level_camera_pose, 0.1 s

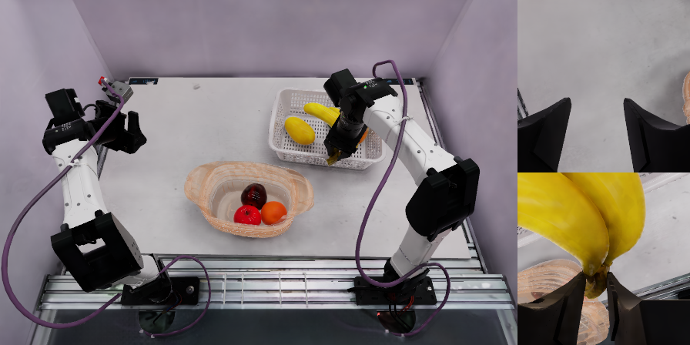R 192 749 519, 7 96 27, 83 9 -55, 22. L -338 694 545, 34 59 73, 91 0 -42, 59. Camera 933, -2 85 52, 100 2 0
R548687380507596527583509445022 L415673386534559573591500458059

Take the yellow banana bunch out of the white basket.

R551686369512595527578508438000
